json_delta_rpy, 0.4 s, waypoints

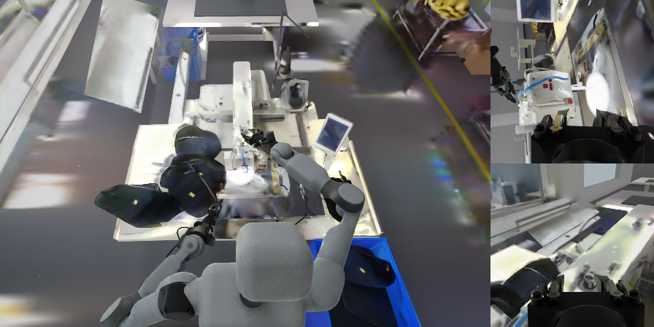R 800 -5 307, 73 52 -43, 57 -82 -1, 49. L 431 124 217, 82 -39 -42, -38 18 -91, 44. Camera -83 27 1441, 52 -2 -86, -2 -100 1

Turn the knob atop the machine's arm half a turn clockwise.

{"right": {"position": {"x": 21.3, "y": -11.2, "z": -10.8}, "rotation": {"roll": -0.7, "pitch": 0.0, "yaw": 14.2}, "grip": 0.55}, "left": {"position": {"x": -0.1, "y": 0.0, "z": -0.1}, "rotation": {"roll": 0.1, "pitch": 0.0, "yaw": 0.0}, "grip": 0.50}}
